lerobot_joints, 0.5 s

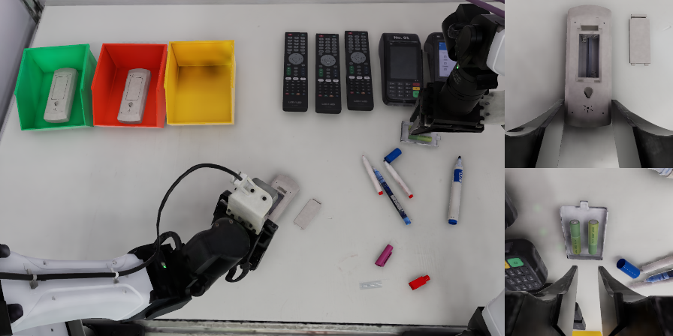R joints 2 116 87 -60 4 101, 393 -273 47, 4 -8 -100, -99 16 -5, 22. L joints -63 89 23 28 -23 -16, 202 31 20, 68 -48 -56, -58 -82 0, 49. Camera 1 3 703, 42 4 -91, 2 -100 -4
{"right_j1.pos": 1.7, "right_j2.pos": 115.7, "right_j3.pos": 86.9, "right_j4.pos": -59.6, "right_j5.pos": 4.4, "right_j6.pos": 100.9, "right_grip.pos": 26, "left_j1.pos": -63.0, "left_j2.pos": 88.8, "left_j3.pos": 23.1, "left_j4.pos": 27.8, "left_j5.pos": -22.9, "left_j6.pos": -16.1, "left_grip.pos": 57}

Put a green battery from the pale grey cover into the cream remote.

{"right_j1.pos": 1.7, "right_j2.pos": 117.0, "right_j3.pos": 87.5, "right_j4.pos": -60.0, "right_j5.pos": 5.4, "right_j6.pos": 102.0, "right_grip.pos": 25, "left_j1.pos": -63.1, "left_j2.pos": 88.7, "left_j3.pos": 23.5, "left_j4.pos": 26.3, "left_j5.pos": -23.0, "left_j6.pos": -16.1, "left_grip.pos": 35}
